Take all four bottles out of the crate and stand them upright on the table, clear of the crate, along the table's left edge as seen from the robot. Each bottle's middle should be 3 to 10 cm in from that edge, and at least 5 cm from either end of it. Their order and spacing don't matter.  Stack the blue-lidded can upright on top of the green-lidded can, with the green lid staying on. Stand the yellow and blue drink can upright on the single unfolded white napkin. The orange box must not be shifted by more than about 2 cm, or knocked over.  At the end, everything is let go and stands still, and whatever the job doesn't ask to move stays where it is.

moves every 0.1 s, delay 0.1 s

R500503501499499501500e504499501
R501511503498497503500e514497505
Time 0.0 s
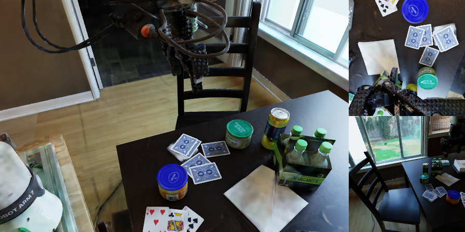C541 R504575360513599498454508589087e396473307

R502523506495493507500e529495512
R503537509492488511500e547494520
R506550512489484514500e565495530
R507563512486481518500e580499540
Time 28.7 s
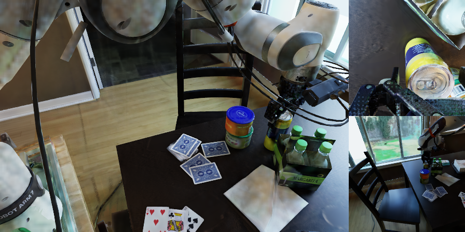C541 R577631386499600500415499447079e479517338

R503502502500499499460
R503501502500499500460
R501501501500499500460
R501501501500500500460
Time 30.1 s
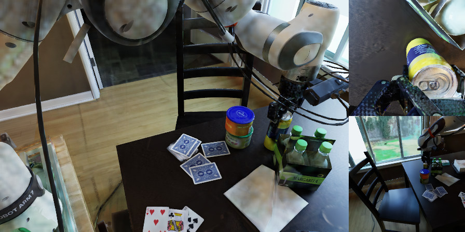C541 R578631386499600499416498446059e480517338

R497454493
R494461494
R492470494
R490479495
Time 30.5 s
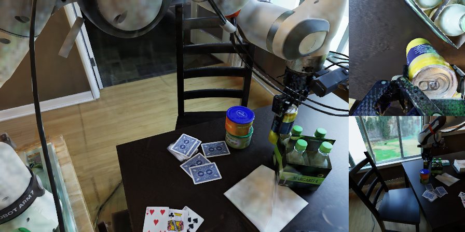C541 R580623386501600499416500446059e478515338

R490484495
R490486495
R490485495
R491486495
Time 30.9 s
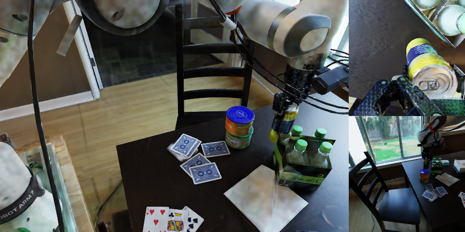C541 R579622386500600499416500446059e478514337

R492488497
R494493499
R496498501
R498501502
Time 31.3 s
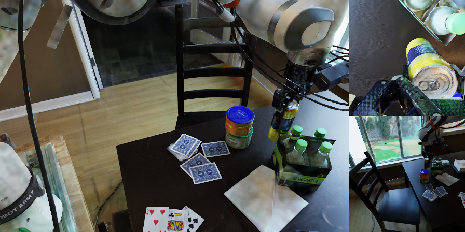C541 R578618384499600500416499446059e476511336

R500503502
R502503501
R503502501
R504501501
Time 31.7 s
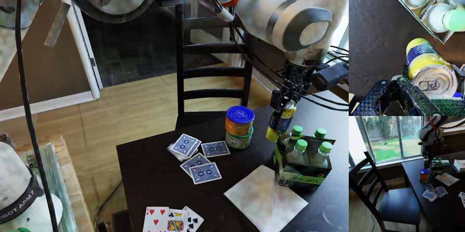C541 R576618384498600500416498446059e476510336

R504501501
R504501502
R504501502
R504487502500502499490
R504473501500504499490
R503452501500506499490
R499435500500509500490
R496422497499511501490
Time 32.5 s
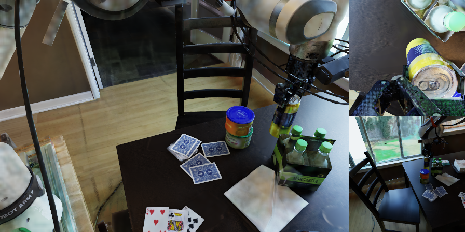C541 R578612385500600501415500448059e475508336

R493417495499511501490
R487423481499512501490
R482433468499512501490
R477456456499511501490
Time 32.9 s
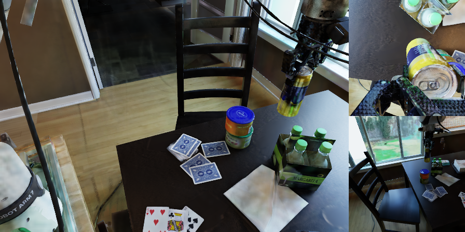C541 R578591384500600501411501455059e470501334

R474476449499510502490
R470490447498509502490
R474497460498507502490
R474499463499507500490
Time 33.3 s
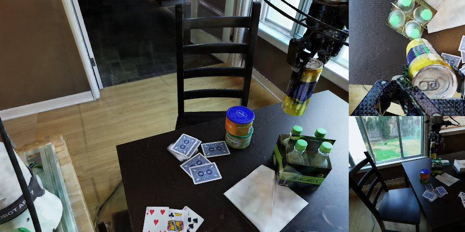C541 R574579372500600501407500462059e464493329

R475499463500507499490
R474499457500507499490
R478498463500506499490
R478498461500506499490
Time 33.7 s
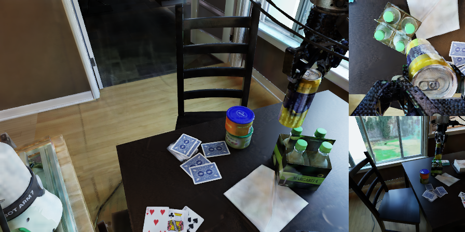C541 R568579359498600500405498469059e457487325

R477500461500506499490
R476502457500506499490
R479501465500505499490
R481510467500505498490
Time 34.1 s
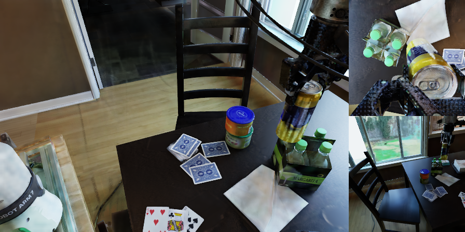C541 R564580350498600500404498474059e452483322

R482519470501505498490
R481528469501506498490
R484523476501504499490
R488527483500505499490
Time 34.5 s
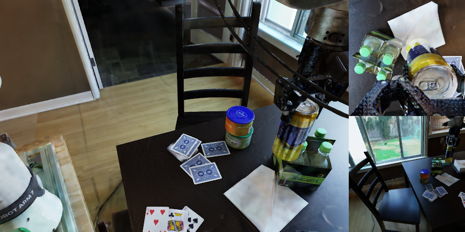C541 R560586339498600500402498479059e449481319

R492531490500505499490
R494538494500506498490
R497533495500506499490
R499538496500507499490
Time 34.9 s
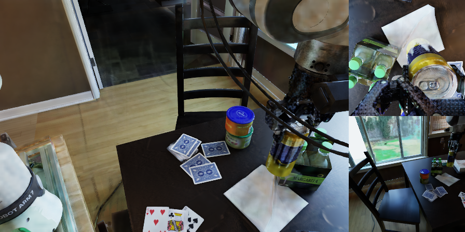C541 R557594336499600500402499482059e449481319

R501540497500507499490
R502545498500508499490
R502536499500507499490
R502538499500507499490
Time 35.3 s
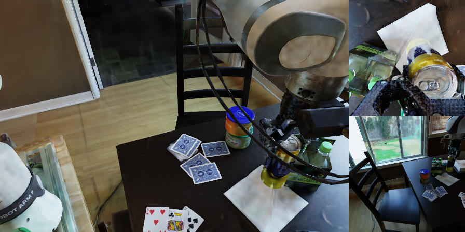C541 R556608336499600501401499487059e454484319

R503537499499507499490
R502534498499507499490
R502532499499506499490
R502528499499505499490
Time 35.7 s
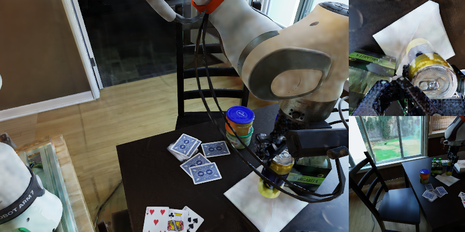C541 R556618336499600501400499491059e459488320

R502519499499504499490
R502516499499503499490
R502513499499503499490
R502512499499503499490
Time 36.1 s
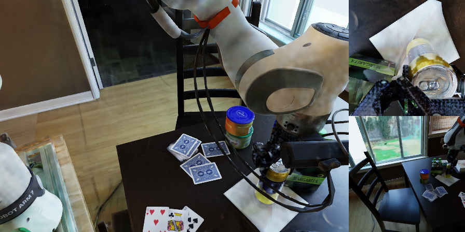C541 R556625336499600501400499493059e462490320

R502511498499503499490
R502511498
R502511498
R502511499
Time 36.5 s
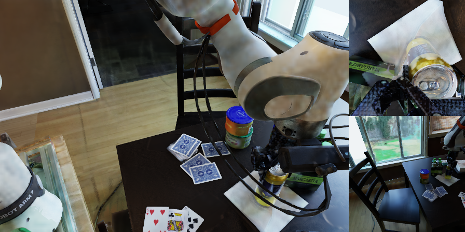C541 R556628335499600501400499494059e464492320

R502510499
R502507499
R503505499
R503503499499502499529
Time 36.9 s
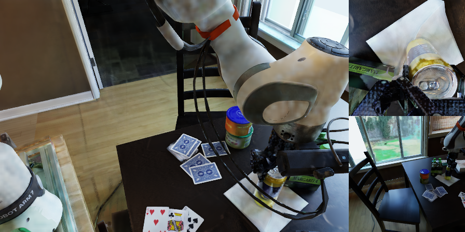C541 R556630335499600501400499494059e465492320

R503503499499502499529
R503503499499502499529
R502504499499502500521
R500504499499502500511
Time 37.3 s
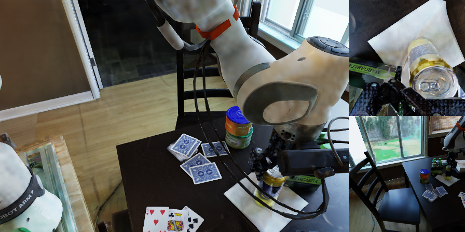C541 R557630335500600501400500494081e465492320

R500504499
R500504500
R500504500
R500503500
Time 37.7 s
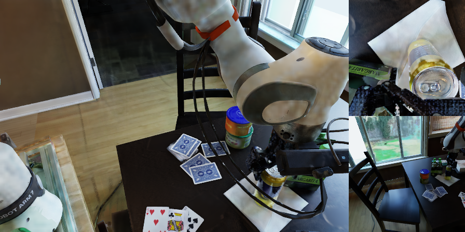C541 R557630335500600500400500496087e465493321

hold
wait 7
R495494499499500502500
R489488498499500505500
R486478498499500506500
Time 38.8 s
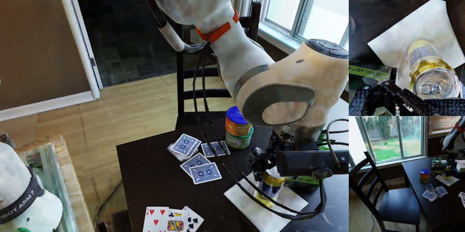C541 R557631335500600500400500496087e465493321

R484469498499500506500
R494457503499502503488
R502449509499504501488
R512453518500506500475
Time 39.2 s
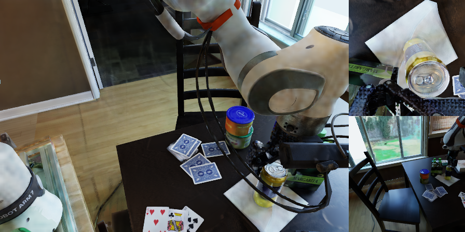C541 R556624336496600500400496497080e463491321

R518460524500506499484
R522469528500507499486
R517480522499505500500
R519487524499506501491
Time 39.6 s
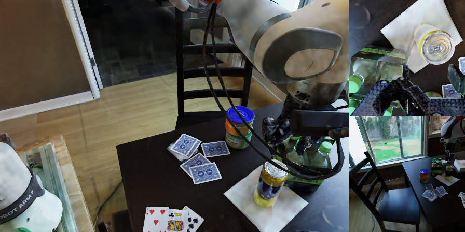C541 R561613342499600500400499502059e460489323

R524493526499506501490
R529495529499507500493
R525498523499505501500
R524501523499505501500
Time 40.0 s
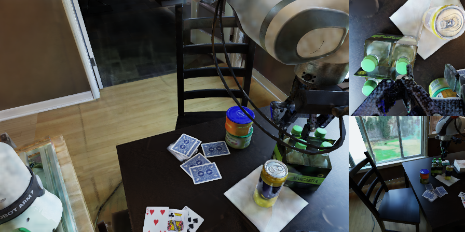C541 R569609352501600501400501509050e463492326

R523503521499505502500
R522503520499505502500
R520503518499505502500
R517502514499504502500
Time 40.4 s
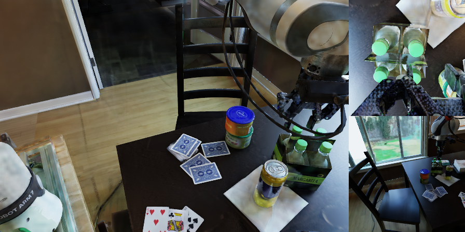C541 R575609359501600501401501514050e468497329

R513504510499503502500
R511505507499503502500
R508505505499502502500
R507505504499502502500
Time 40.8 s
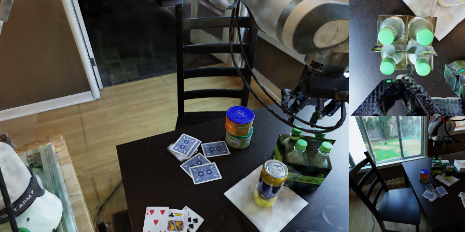C541 R578611364501600501401501517050e471501331

R506505504498502502500
R506504504499502501500
R505504503
R504502501
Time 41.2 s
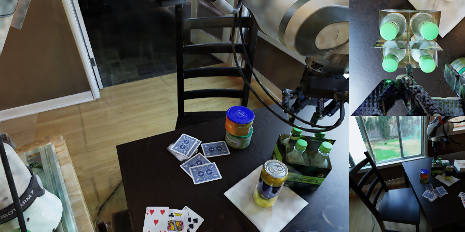C541 R580612366501600501402500518050e473504332

R502500499
R502499497
R501499497
R500499497
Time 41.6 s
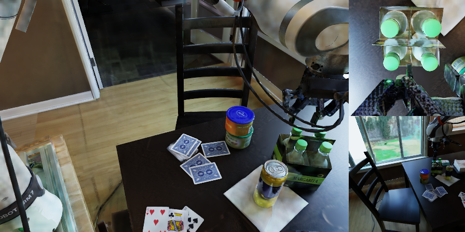C541 R581613367501600501402501518050e473505333

R500499497
R499499497
R500499498
hold
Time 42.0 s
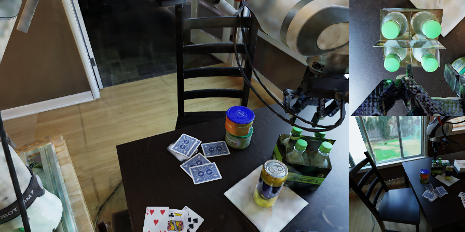C541 R581613366500600501402500519050e474505333

hold
hold
hold
hold
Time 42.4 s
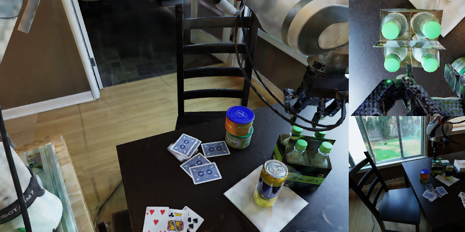C541 R581613366500600501402500519050e474505333

R497503500499501500500
R494506501
R494512501
R494517500
R496519498
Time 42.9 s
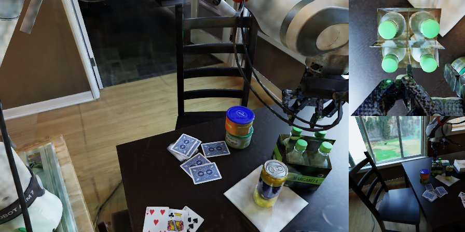C541 R580614367499600500402499520050e474506333

R498520498
R499518498
R500516499
R500511499
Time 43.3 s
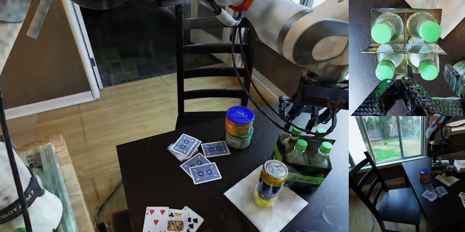C541 R579620367498600500402498520050e475508334

R500507499
R500503499
hold
hold
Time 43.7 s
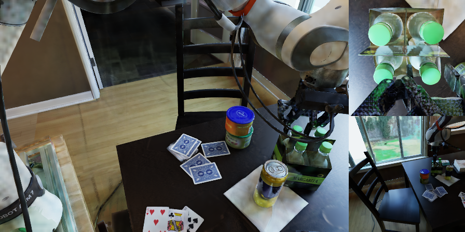C541 R579622367498600500402498520050e476509334

R500501499
R499501499500499499460
R498500498500499499460
R498499498500499500460
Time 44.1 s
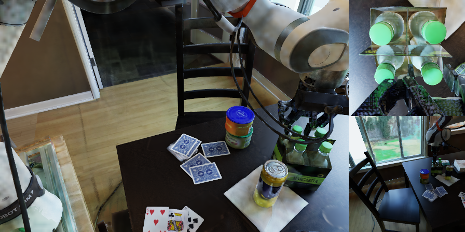C541 R580623367499600500402499520041e476509334

R498498498500499500464
R498497499500500500473
R498497499500500500475
R498497499500500500475
